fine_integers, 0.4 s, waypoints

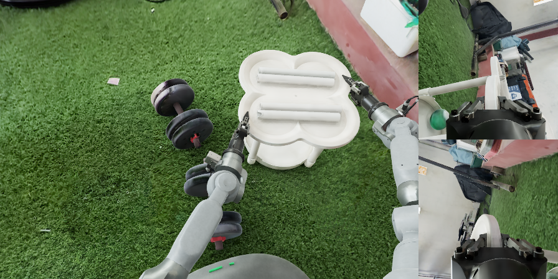R 695 -610 313, 97 12 -23, -19 -26 -95, 23. L 632 -203 322, 83 -52 -19, 5 -28 96, 21. Camera 131 61 1245, 43 -11 -90, -25 -97 0
69495,-60988,31291,-16202,11149,-11671,2250,63169,-20264,32183,17061,7198,8693,2077

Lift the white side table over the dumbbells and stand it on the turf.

69549,-60992,35686,-16204,11106,-11715,0,63126,-20442,36577,16994,7154,8701,0
